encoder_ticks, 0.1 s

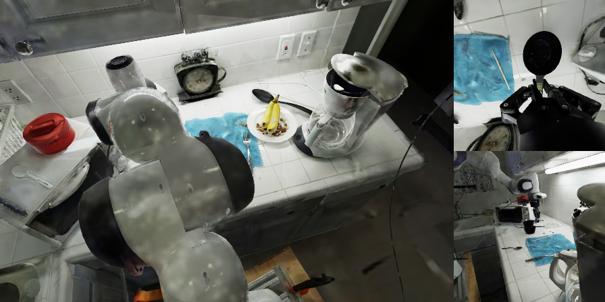R joints -8 17 6 -108 -6 129 24, 639 -33 99, 7 -4 -100, 37 93 -1, 20. Camera 20 -25 817, 51 -24 -83, -46 -89 -2
1954,2241,2119,818,1984,3517,2318,20

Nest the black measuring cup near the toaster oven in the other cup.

1953,2279,2122,823,1984,3555,2305,0
